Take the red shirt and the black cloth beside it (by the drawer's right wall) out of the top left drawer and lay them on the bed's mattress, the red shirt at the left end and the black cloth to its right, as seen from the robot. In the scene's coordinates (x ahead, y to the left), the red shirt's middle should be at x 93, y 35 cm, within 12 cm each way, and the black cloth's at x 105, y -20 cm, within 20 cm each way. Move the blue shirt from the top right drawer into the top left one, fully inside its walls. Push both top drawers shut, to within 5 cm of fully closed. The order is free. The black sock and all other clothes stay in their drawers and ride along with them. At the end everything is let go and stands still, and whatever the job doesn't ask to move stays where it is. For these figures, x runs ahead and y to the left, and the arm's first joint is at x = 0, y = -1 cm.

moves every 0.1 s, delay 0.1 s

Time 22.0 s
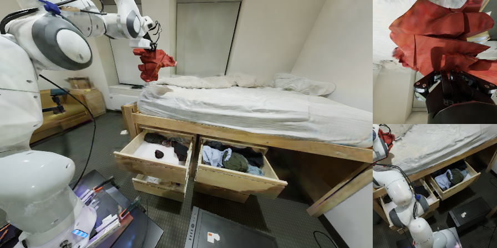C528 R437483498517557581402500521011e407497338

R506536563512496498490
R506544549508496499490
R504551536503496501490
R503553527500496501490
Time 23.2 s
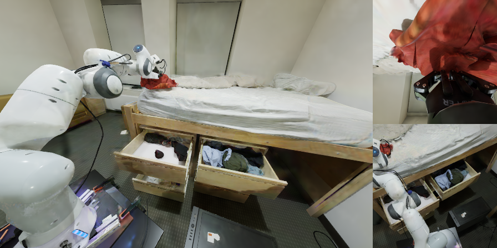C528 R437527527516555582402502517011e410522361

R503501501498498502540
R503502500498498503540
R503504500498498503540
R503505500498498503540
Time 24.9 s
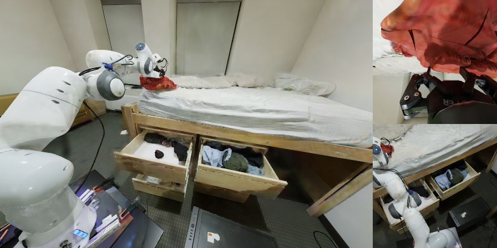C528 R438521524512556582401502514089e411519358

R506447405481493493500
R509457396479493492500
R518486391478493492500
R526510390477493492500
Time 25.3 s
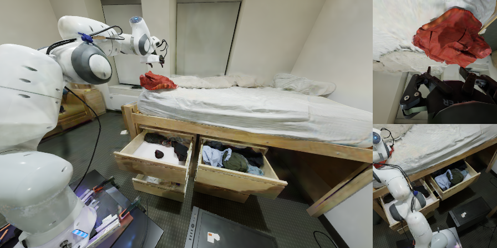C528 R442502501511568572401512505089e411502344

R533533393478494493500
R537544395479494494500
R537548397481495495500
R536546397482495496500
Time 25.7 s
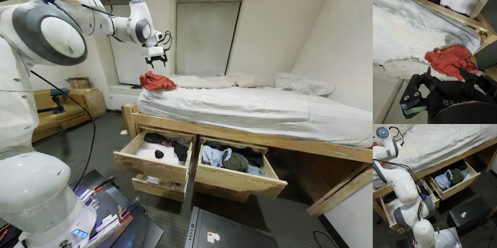C528 R453508475512581558402519494089e411490326

R535549400483496496500
R534552402484496496500
R532563411486497496500
R531573418487498496500
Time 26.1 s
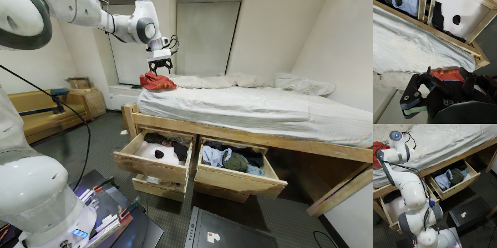C528 R465521451513588545403521486089e410485313

R529584432488499496500
R528589445491499495500
R524594461494500495500
R521596471496501495500
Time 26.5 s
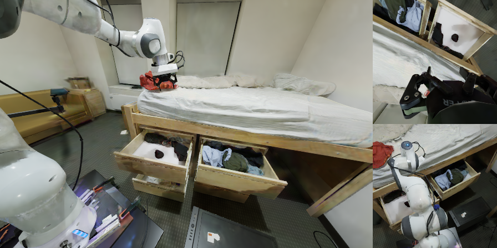C528 R473542437513593535404521481089e410483307

R518596482498502496500
R517595490499502497500
R518595495500503497500
R519594497501503497500
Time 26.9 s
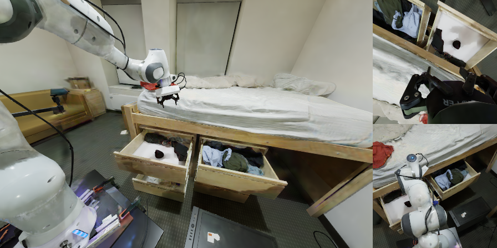C528 R477570433515594532404522481089e412484311

R520594498502503498500
R520593498502504498500
R520593499502504498500
R519592500502504498500
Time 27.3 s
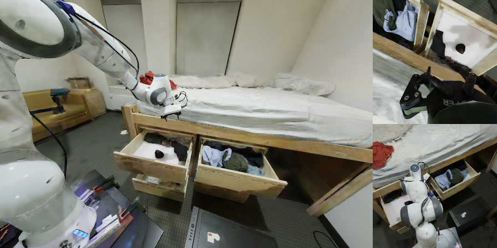C528 R482598434517593531404523482089e417489323

R517592503502503499500
R516592505503503499500
R516590509503502498500
R518588513504502497500
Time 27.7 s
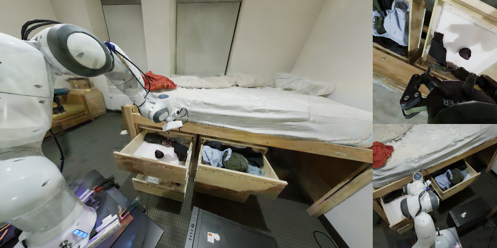C528 R486630435518593531404523485089e426502338

R516578514504502497500
R515569514504502498500
R511545510504502498500
R508523507503501498500
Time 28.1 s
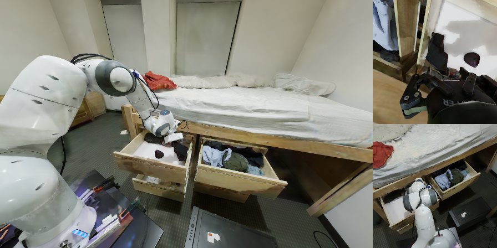C528 R488651437519593532404525486089e433514348

R506505504503501498500
R504495502503501498500
R503492501503501499500
R502494498
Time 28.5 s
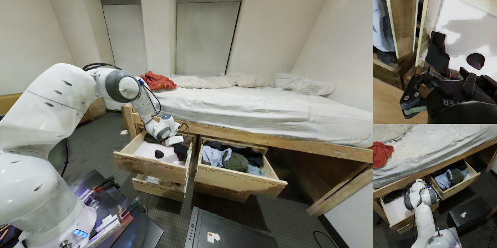C528 R490656439520592533404525486089e435519351

R502495497
R502496496
R500497495
R497498495
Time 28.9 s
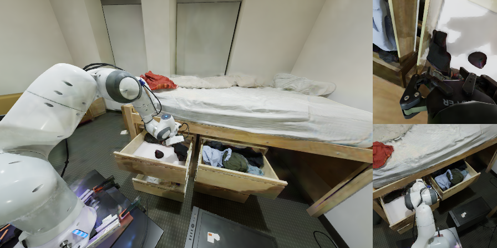C528 R491655439521591535404526488089e436519350

R496499495
R496498496
R498497497
R499497498
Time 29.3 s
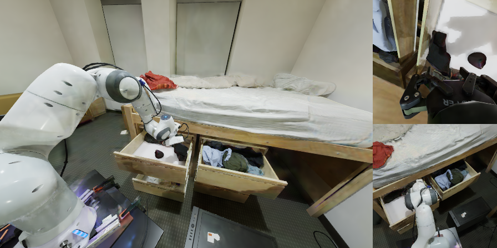C528 R490655438521591535404526488089e436519350

R500498499
hold
hold
hold
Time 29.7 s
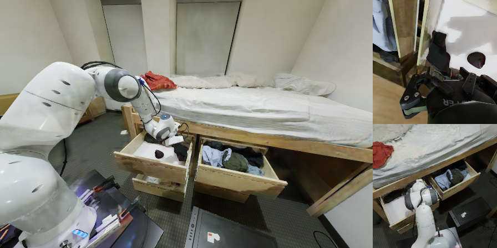C528 R490654438521591535404526488089e436519350

hold
R504516518501499499500
R507530536503498497500
R509547550505497496500
R510562560507496494500
R509565552507496494500
R509563541506496494500
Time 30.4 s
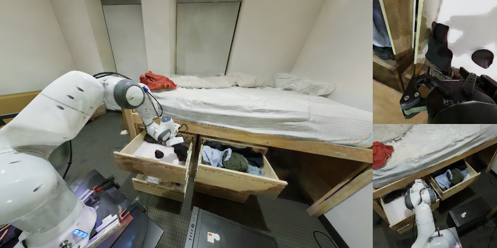C528 R490663447521590538405528487089e437528355

R509554531505496495500
R509545525504497496500
R508540523503497497500
R507539521503498497500
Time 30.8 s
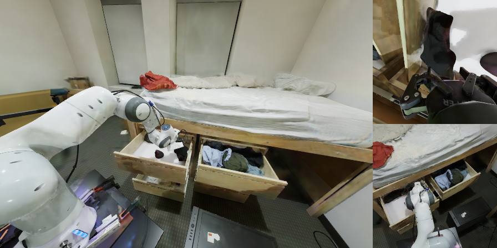C528 R491678452523588541406531486089e439543360

R506539520503498497500
R505541518503498498500
R503535515502498498500
R502529512502498498500
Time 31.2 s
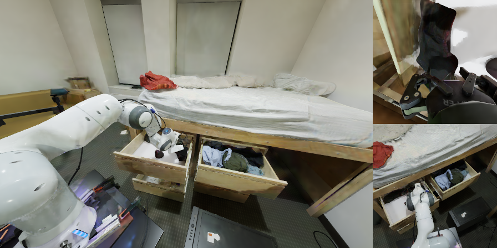C528 R492688455523588542406532485089e440553362

R503520511502498498460
R503514511502498498460
R502509510502498498460
R502508509502499498460
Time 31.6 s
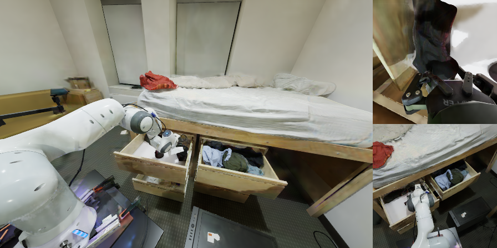C528 R492691455523588542406532485068e440558362

R501507508501499498460
R501508508501499498460
R501508507501499499460
R501505506501499499460
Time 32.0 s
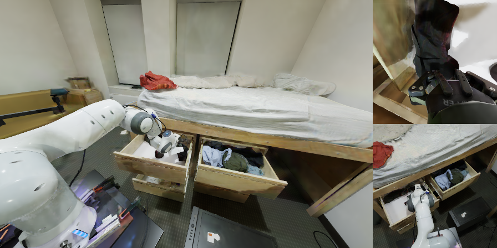C528 R492692456523587543407532484037e440559362

R502500505501500499467
R502499503501501500478
R501498501500501500486
R501496501500500500486
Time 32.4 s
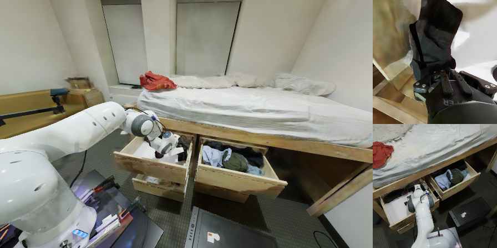C528 R492694457524587544407533484014e440562362

R501496500500500500487
R501496500
R501496500
R501496500
R501497499
R500497499
R500497499
R497480493
R493463487499500500490
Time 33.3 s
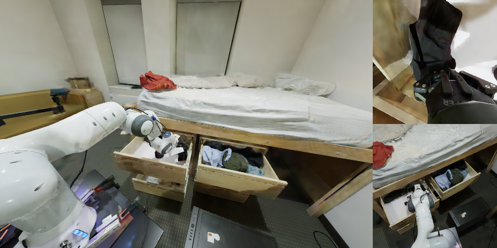C528 R493694458524587544407533484014e440561362

R488443477498500501490
R483428467497500501490
R478420453496500502490
R474417442495500503490
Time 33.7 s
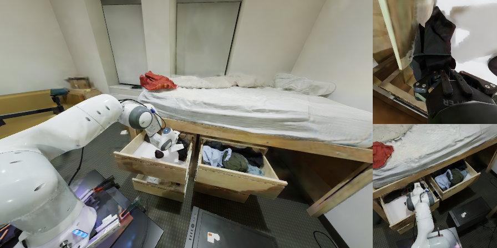C528 R492681456524586544407534485014e440549361

R471422432493501504490
R469428428492501504490
R471439434492501505490
R473447443493500505490
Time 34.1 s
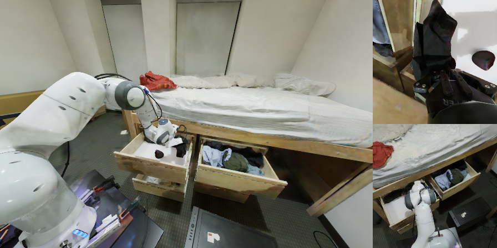C528 R488660443523588540406532485014e436525354

R480462461494500504490
R487475476496500503490
R491486486497500502490
R493494491
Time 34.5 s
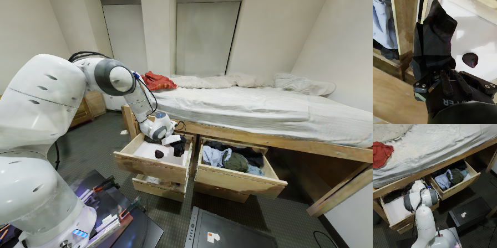C528 R484648434521591536405528485014e433512346

R494497493
R494498494
R494497495
R494496496
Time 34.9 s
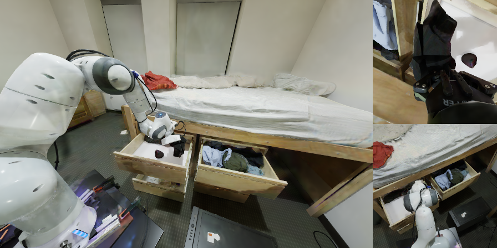C528 R484649433521591536405528485014e432511346

R495496497
R496495498
R497496498
R499498498
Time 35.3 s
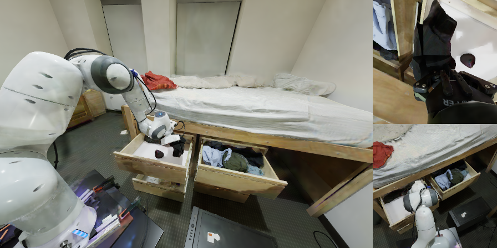C528 R483648433520592535405527484014e432510345

hold
hold
hold
hold
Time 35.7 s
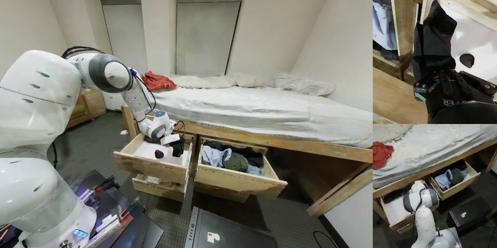C528 R482648432520592535405527484014e431509344

R501501502
R501501502
R501501502
R501501502
R501501502
R502478500
R504455498
R506426496
R506405493
R504394490500501500490
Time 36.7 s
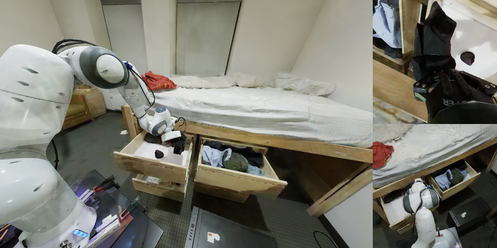C528 R485637433520591535405527484014e429504340

R502392486
R500397485
R501402486500502500490
R503406489501501498490
